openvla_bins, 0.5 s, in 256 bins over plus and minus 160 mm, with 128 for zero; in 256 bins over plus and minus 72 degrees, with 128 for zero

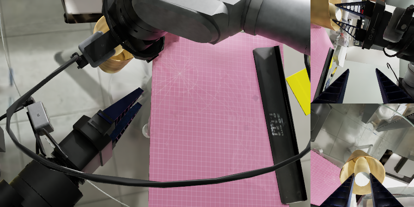R -64 -116 830, -35 17 92, -60 -80 -8, 34. L -30 -5 724, 63 -71 32, 7 -36 -93, 59. Camera 915, 22 -22 -95

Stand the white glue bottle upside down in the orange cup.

125 131 142 128 128 129 120 128 128 128 128 128 128 148
